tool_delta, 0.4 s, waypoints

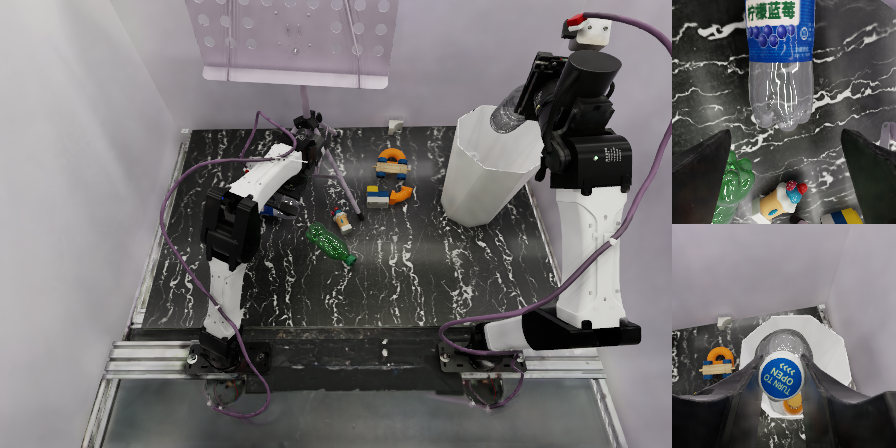R 348 448 545, 21 17 96, 98 -1 -22, 28. L -147 846 594, -47 85 22, 19 -15 97, 92. Camera 950, -2 86 51, 100 2 0

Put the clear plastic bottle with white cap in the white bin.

R501505506496500498472 L507503503497506501501
